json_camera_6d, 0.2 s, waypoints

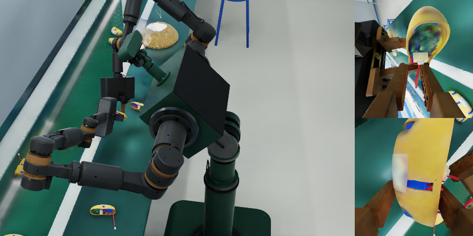R -240 -18 1946, 0 99 14, -75 9 -65, 36. L -252 -17 1903, 15 -11 98, -18 97 14, 12. Base. Camera 1331, 0 -79 -61
{"right": {"position": [-0.240, -0.018, 1.946], "rotation": [0.657, 0.105, -0.746, -0.754, 0.087, -0.651], "gripper": 0.036}, "left": {"position": [-0.252, -0.017, 1.903], "rotation": [0.972, 0.197, -0.127, -0.179, 0.974, 0.140], "gripper": 0.012}, "base": [0.000, 0.000, 0.000]}

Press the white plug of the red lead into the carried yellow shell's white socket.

{"right": {"position": [-0.242, -0.018, 1.944], "rotation": [0.660, 0.104, -0.744, -0.751, 0.080, -0.655], "gripper": 0.029}, "left": {"position": [-0.252, -0.017, 1.903], "rotation": [0.972, 0.196, -0.127, -0.178, 0.974, 0.140], "gripper": 0.013}, "base": [0.000, 0.000, 0.000]}
